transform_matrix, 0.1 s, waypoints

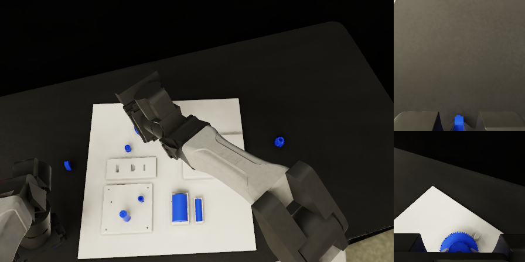R 544 4 45, 73 31 -61, 38 -92 -1, 30. L 336 252 25, -13 36 -92, 95 32 -1, 10. Camera 146 -5 777, 42 -12 -90, -29 -96 0
right matrix: 0.564 0.383 0.731 0.544 0.223 -0.924 0.312 0.004 0.795 -0.013 -0.607 0.045; gripper: 0.030
left matrix: -0.297 0.946 -0.130 0.336 0.874 0.324 0.362 0.252 0.385 -0.007 -0.923 0.025; gripper: 0.010

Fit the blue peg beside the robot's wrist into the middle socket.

right matrix: 0.562 0.388 0.730 0.544 0.224 -0.921 0.317 0.005 0.796 -0.015 -0.605 0.041; gripper: 0.016
left matrix: -0.296 0.946 -0.130 0.336 0.873 0.324 0.365 0.252 0.387 -0.006 -0.922 0.025; gripper: 0.000
